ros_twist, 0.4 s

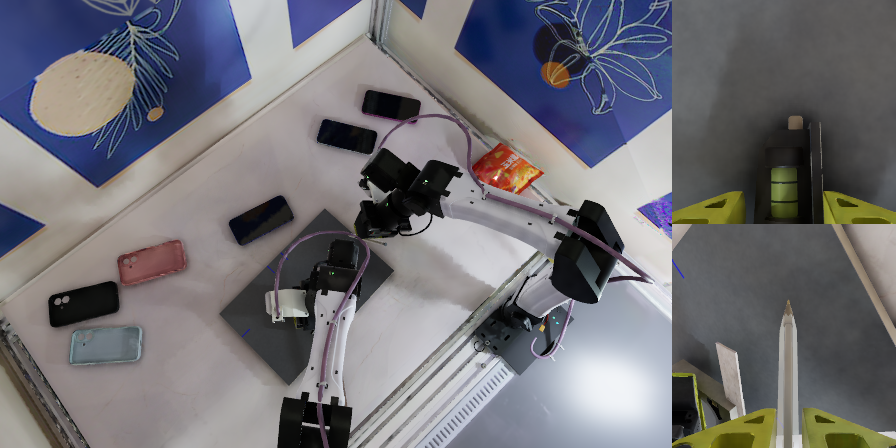R 341 -150 119, 16 47 -87, -45 -75 -49, 7. L 326 52 48, 30 41 -86, 83 -55 3, 28. Camera 195 58 999, 22 -20 -96, -66 -75 0

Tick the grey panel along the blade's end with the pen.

right_twist: {linear: {x: 0.000, y: 0.000, z: 0.000}, angular: {x: 0.00, y: 0.00, z: 0.00}}
right_gripper: {position: 0.000}
left_twist: {linear: {x: 0.000, y: -0.001, z: 0.000}, angular: {x: 0.00, y: 0.00, z: 0.00}}
left_gripper: {position: 0.000}
